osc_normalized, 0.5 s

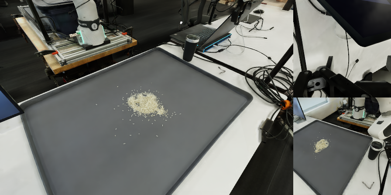R 646 515 241, 1 61 -79, -3 79 61, 88. Camera 924 -352 454, -52 47 -72, 65 76 3

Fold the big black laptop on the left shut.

[-0.003, 0.157, 0.001, 0.002, 0.003, 0.003, -0.99]
